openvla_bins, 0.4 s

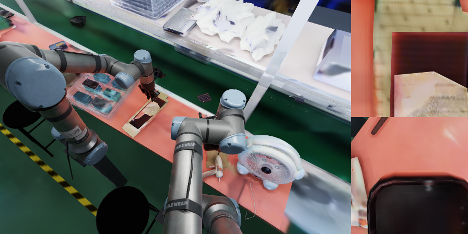R 183 114 834, 1 55 84, -11 -83 54, 69. L -147 -110 1095, 1 53 85, 83 47 -31, 27. Camera 944, -1 -55 -84

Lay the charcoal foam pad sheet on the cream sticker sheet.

128 128 128 128 128 128 86 173 123 135 152 117 81 81
